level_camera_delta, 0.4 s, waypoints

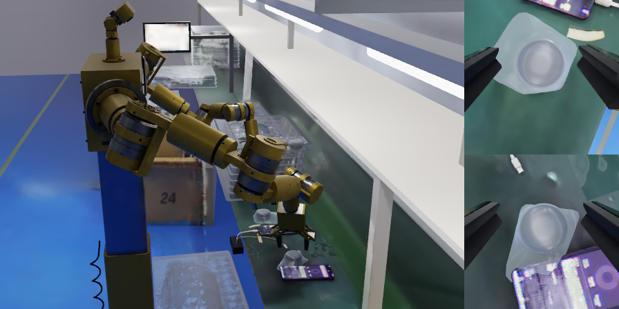R 202 903 1586, 11 86 50, 98 -1 -21, 75. L 124 904 1892, 16 94 -30, -88 0 -47, 74. Camera 958, 0 34 94, 100 0 0

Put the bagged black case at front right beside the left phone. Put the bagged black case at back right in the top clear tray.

R499533492499500500507 L500532500500500501508
